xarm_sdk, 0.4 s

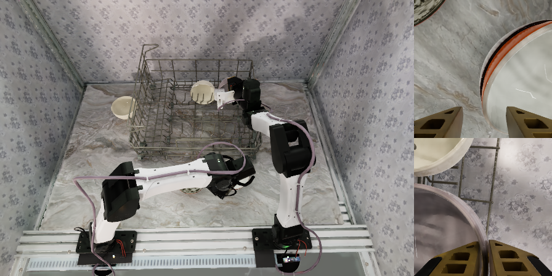R 586 -150 176, 91 36 -19, 16 12 98, 7. L 168 -115 84, 19 -15 -97, 69 -68 24, 34. Camera -119 -48 902, 51 0 -86, -2 -100 -1
right.set_servo_cartesian([586.4, -150.1, 175.6, 101.2, 3.0, 112.1])
right.set_gripper_position(64)
left.set_servo_cartesian([167.7, -114.9, 84.1, 165.8, -1.5, 46.1])
left.set_gripper_position(312)

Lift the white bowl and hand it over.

right.set_servo_cartesian([586.5, -151.8, 152.6, 105.0, 0.7, 111.2])
right.set_gripper_position(0)
left.set_servo_cartesian([176.1, -115.3, 74.9, 165.4, -3.1, 46.6])
left.set_gripper_position(314)
